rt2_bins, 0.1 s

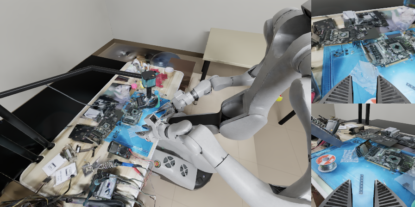R 445 68 44, 69 56 -46, 63 -77 2, 43. L 504 231 74, 71 -20 -68, -28 -96 -1, 46. Camera 288 576 748, 23 -63 -74, -94 -34 0

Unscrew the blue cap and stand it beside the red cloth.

0 123 120 132 123 128 130 161 120 125 131 126 125 127 155
